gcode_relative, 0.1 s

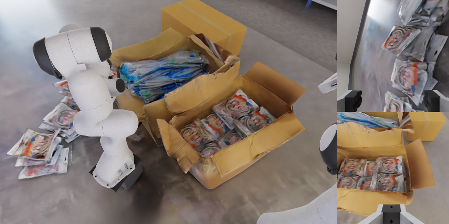R 618 -305 614, 17 44 -88, 93 -37 0, 0. L 175 722 357, -14 82 -56, 29 -51 -81, 75. Camera -297 -109 1257, 52 34 -78, 54 -84 0

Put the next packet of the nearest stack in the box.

T2 G91 G1 X-24.3 Y9.2 Z-14.3 A-0.1 B1.5 C3.5 S78.0
